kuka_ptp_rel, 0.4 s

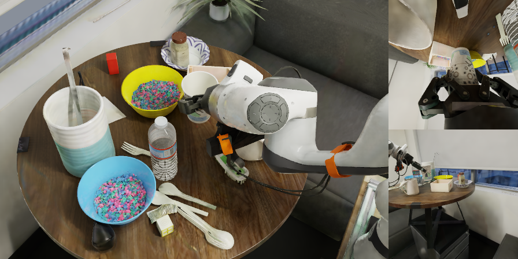R joints -45 -33 50 -147 -33 162 76, 549 1 140, 62 -47 -63, 62 79 2, 77. Camera 222 640 888, 30 -56 -77, -88 -48 0

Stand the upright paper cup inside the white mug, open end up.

PTP_REL {A1 10.45, A2 -7.22, A3 -8.75, A4 -2.42, A5 6.01, A6 -7.27, A7 -6.27}
GRIP(76.7)
